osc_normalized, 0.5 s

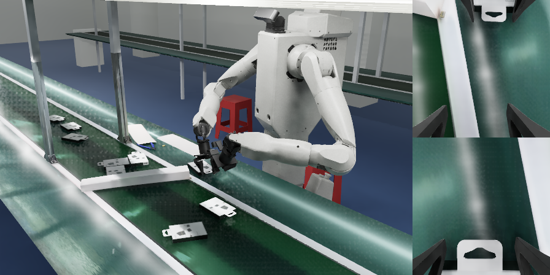R 407 -35 26, -6 37 -93, 99 13 -1, 70. L 412 119 95, 6 -54 -84, -99 -13 1, 59. Camera 1061 1696 879, -33 -88 -34, -94 35 0

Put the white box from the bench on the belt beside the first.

[0.000, 0.000, 0.247, -0.006, -0.001, -0.002, -0.58, 0.009, -0.207, 0.019, 0.000, 0.000, 0.000, -0.32]
